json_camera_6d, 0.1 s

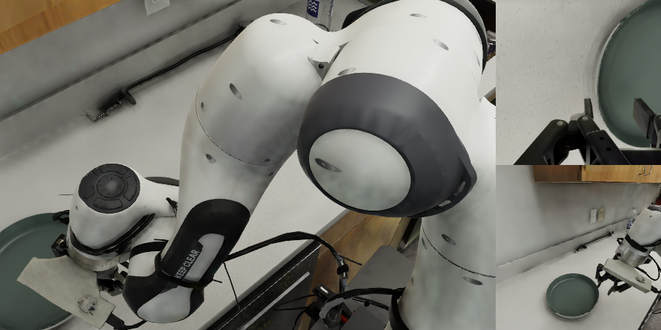R -275 200 882, -33 51 80, -85 -53 -1, 46. Camera 1113, 0 -63 -78
{"arm": {"position": [-0.275, 0.200, 0.882], "rotation": [-0.412, 0.683, -0.603, -0.851, -0.525, -0.014], "gripper": 0.046}}

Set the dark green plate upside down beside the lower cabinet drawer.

{"arm": {"position": [-0.267, 0.198, 0.893], "rotation": [-0.382, 0.720, -0.580, -0.873, -0.486, -0.028], "gripper": 0.046}}
